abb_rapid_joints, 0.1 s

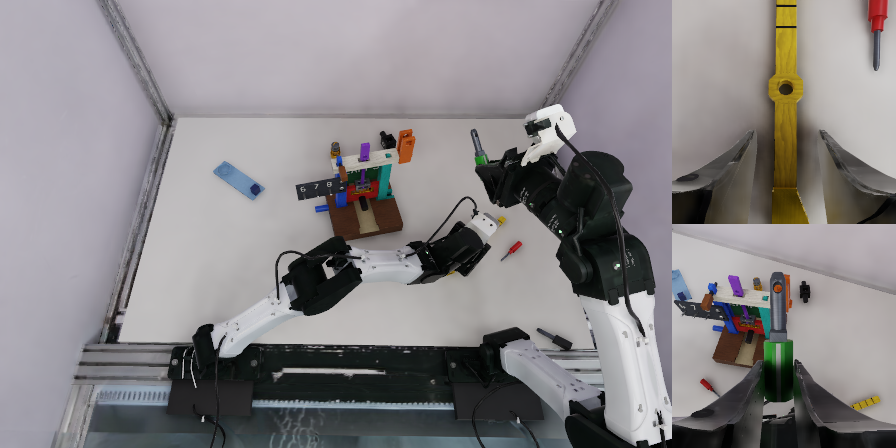R joints 15 50 81 -43 -8 0, 244 -214 430, 90 39 -21, 40 -92 -2, 20. L joints -68 148 112 2 -17 -12, 283 -288 25, 57 -63 -52, -74 -68 2, 42. Camera -185 27 990, 49 1 -87, 1 -100 -1
T_ROB_R: MoveAbsJ [14.9,50.4,80.7,-43.1,-8.4,-0.3], vmax, fine, tool0;
T_ROB_R: g_MoveTo 19.7;
T_ROB_L: MoveAbsJ [-68.4,148.1,111.8,2.5,-16.9,-12.1], vmax, fine, tool0;
T_ROB_L: g_MoveTo 41.6;

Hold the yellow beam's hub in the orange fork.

T_ROB_R: g_MoveTo 0.0;
T_ROB_L: MoveAbsJ [-68.5,148.1,111.8,2.3,-17.0,-11.7], vmax, fine, tool0;
T_ROB_L: g_MoveTo 41.7;
